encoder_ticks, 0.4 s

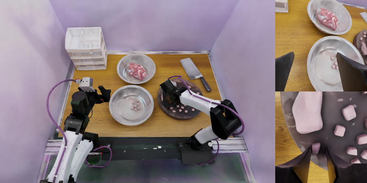R joints 34 86 50 -35 14 31, 249 -160 55, 39 -1 -92, 1 -100 2, 30. L joints -11 30 36 -19 4 -17, 250 236 247, 93 -25 -25, -17 -94 30, 86. Camera -169 45 965, 50 -1 -87, -1 -100 0
2436,3023,2618,1651,2207,2400,30,1923,2392,2455,1827,2096,1853,86

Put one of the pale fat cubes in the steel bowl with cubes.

2438,3030,2627,1660,2208,2402,0,1923,2392,2455,1827,2096,1853,86
